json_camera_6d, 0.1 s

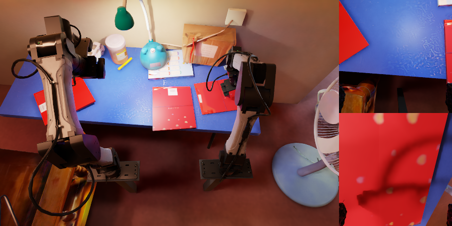R 334 -100 1005, 37 44 82, 92 -32 -24, 93. L -277 -139 727, 2 4 100, 100 -2 -2, 94. Camera 884, 0 -47 -88
{"right": {"position": [0.334, -0.100, 1.005], "rotation": [-0.154, -0.840, 0.520, 0.916, -0.319, -0.245], "gripper": 0.093}, "left": {"position": [-0.277, -0.139, 0.727], "rotation": [-0.021, -0.999, 0.042, 1.000, -0.022, -0.017], "gripper": 0.094}}

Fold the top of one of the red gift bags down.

{"right": {"position": [0.330, -0.116, 1.003], "rotation": [-0.167, -0.865, 0.473, 0.985, -0.123, 0.124], "gripper": 0.094}, "left": {"position": [-0.277, -0.139, 0.727], "rotation": [-0.021, -0.999, 0.042, 1.000, -0.022, -0.017], "gripper": 0.094}}
